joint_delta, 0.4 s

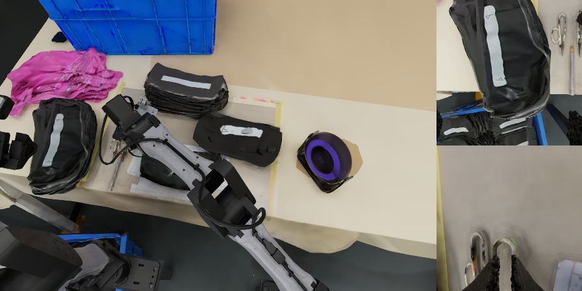R joints 56 153 137 -39 2 63, 365 303 26, 34 46 -82, -5 -86 -50, 12. L joints 58 80 87 -77 20 56, 199 448 248, 45 10 -89, -1 -99 -12, 93. Camera 23 -20 752, 43 7 -90, 16 -99 0

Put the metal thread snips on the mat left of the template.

R499503508496500499511 L500500500500500500501
